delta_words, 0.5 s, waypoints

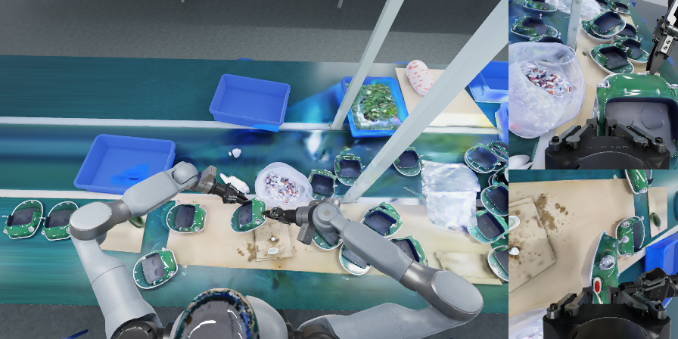R 59 1029 342, -63 72 28, -70 -69 20, 21. L -18 1082 418, 80 59 -14, -1 -22 -98, 14. Camera 1233, 1 88 47, 100 -1 0

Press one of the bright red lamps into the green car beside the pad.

R right 22 up 22 near 2 tipaway 0 close 1 L away 1 tipaway 0 close 14
